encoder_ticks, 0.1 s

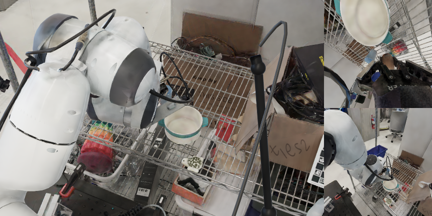R joints -11 42 14 -122 -15 190 -44, 662 84 73, 45 18 -87, -77 57 -28, 43. Camera -176 -396 1079, 61 32 -73, 45 -89 -1
1922,2528,2204,665,1872,4209,1542,43

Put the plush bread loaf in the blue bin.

1998,2368,2179,636,1941,4022,1673,2
